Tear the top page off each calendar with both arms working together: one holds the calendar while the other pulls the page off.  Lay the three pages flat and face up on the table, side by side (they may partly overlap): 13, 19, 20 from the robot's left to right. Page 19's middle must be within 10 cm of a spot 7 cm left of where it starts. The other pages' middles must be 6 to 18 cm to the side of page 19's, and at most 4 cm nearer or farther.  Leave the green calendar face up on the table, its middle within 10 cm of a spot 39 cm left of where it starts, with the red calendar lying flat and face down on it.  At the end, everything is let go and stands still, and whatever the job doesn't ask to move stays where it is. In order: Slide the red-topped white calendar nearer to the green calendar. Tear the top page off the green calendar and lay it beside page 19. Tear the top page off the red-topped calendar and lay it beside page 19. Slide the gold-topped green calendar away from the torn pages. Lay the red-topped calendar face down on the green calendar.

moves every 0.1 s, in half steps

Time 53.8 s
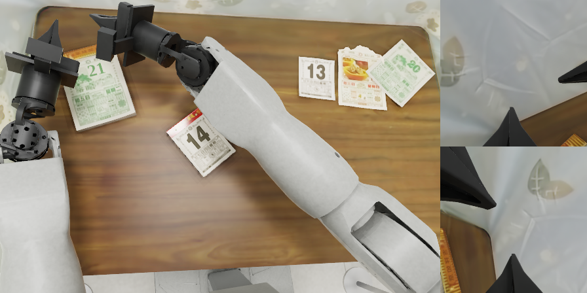C576 R456620339412512546523425563000e574610232 L441619334511498599590543490000e467618176

hold
hold
R524510487490500497500 L518512482493498495500
R549524475479498494500 L539524462483498492500
R557528472476500495500 L548530453481498490500
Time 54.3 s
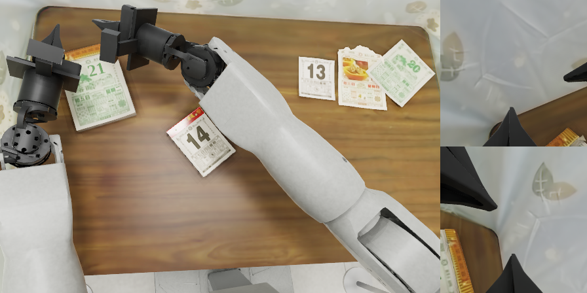C576 R457619336411515543520429567000e577611230 L442620332509502600591541491000e468619173

R567542477477502491500 L554540450479496490500
R566540471473500491500e553514476 L556540450477496489500
R556528470477500493500e549510479 L550532451481496490500
R559526474479500494500 L548530453481496490500
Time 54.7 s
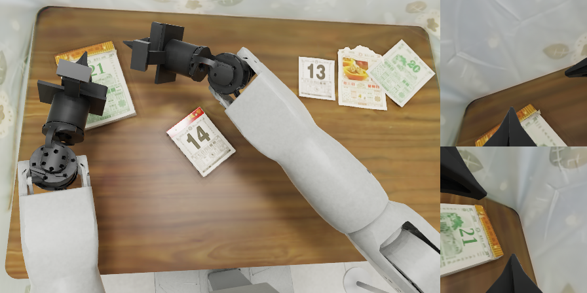C576 R471628330413529539516442580000e587614225 L453627322507517598594531488000e476618163

R563532473475500493500 L550534451479496490500
R557532472475500493500 L550530453481498492500
R559534473475500491500 L550532451481496492500
R562530471475500491500 L550534449479496490500
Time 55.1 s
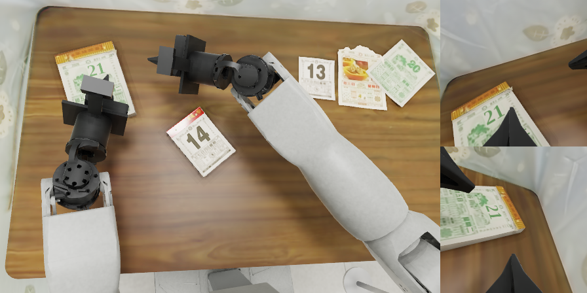C576 R482633325414541532512456589000e594615221 L463633313506530595596524486000e483617155

R557526474479500494500 L548530453481496490500
R561530473477500493500 L550532451479496490500
R562532469473500491500 L550532449479496490500e513488459
R557530472477500491500 L548528453481496490500e506488460
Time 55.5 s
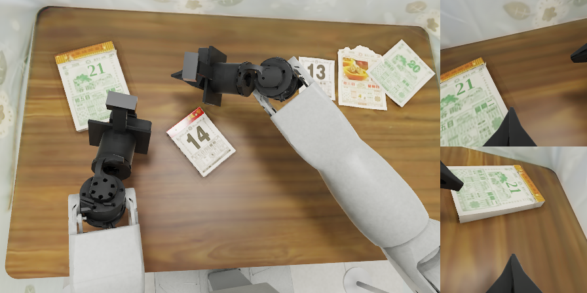C576 R493639319417550524510471595000e601616218 L473638305507542590598514486000e489615148

R559530474477500493500 L548532451479498492500
R558528470475500493500 L538530452479496494500
R555528474477500493500 L539526456483496492500
R536518484486500496500 L533516472491498493500e500492478
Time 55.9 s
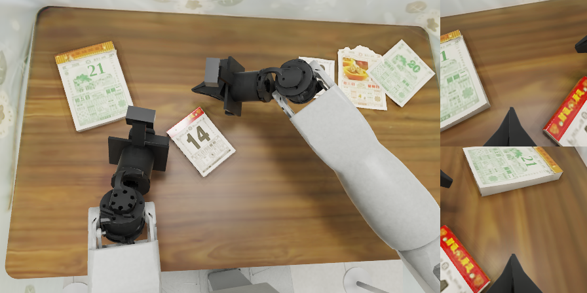C576 R503644314419557515508486599000e608615216 L481643297507553585599507487000e492614143

R528514487490500497500 L525516477491498495500e490494481
R528512485488500497500 L517516476488500497500
R528512485488500497500 L513514477490498497500
R523510489490500497500 L517512478492498497500
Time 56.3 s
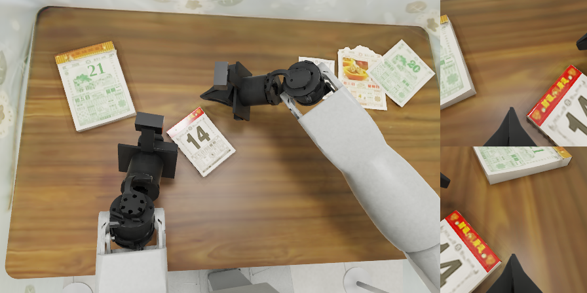C576 R508646312420559511507492599000e610615215 L484645293508558581599504488000e491613141

R521510492490500497500 L516512480492498497500
R517508492492500499500 L516508484494498497500e489496489
R515506494494500499500 L512508487496498498500e483498490
R517508492494500497500 L512510485494502497500
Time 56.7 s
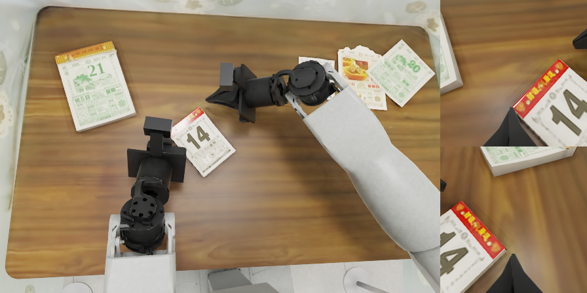C576 R510648310421561508507496600000e612615215 L488647291508560580599501489000e491612139

R517508492492500497500 L508512485494500499500
R513506493494502499500 L508508487
R508502497 L505504491
R504500496 L503502494
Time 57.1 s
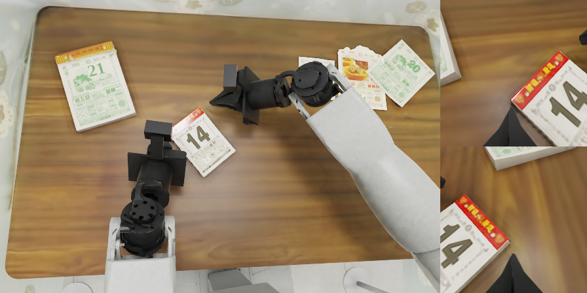C576 R512648309421562506507499600000e613615214 L488648289508561579599501489000e491612138

hold
hold
hold
hold
hold
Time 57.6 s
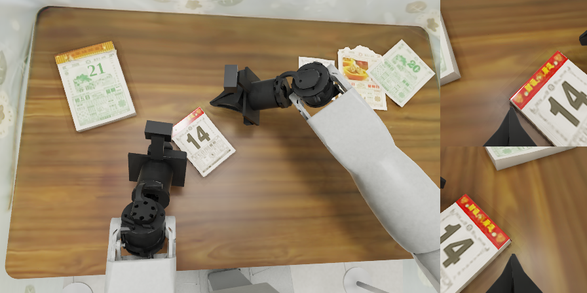C576 R512648309421561506507499600000e613615214 L488648289508561579599501489000e491612138

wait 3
R494512497 L498516500
R487524492 L496530500
R487530492 L498536502
R487532490 L502534502
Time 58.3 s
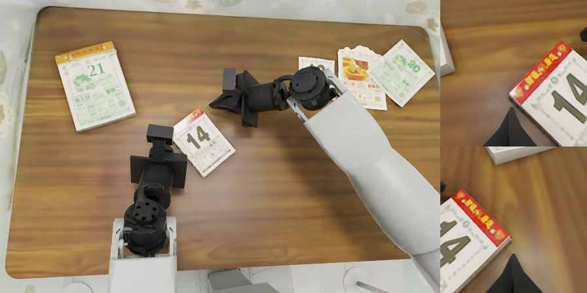C576 R512652309421561506508500600000e613615213 L489653288508562578599501489000e491612138

R489526493 L503522506e483504506
R493518495 L503514508e481504508
R485508488 L510504515
R478502483 L512498519
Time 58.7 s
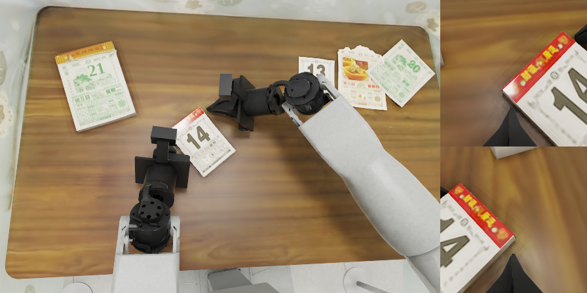C576 R511655308422562507508500600000e612615213 L490656289508562578599500489000e489612138

R474498479 L517492524
R472494477 L523488527
R480482482 L518478520e492506517
R480470482 L517466514e483504508
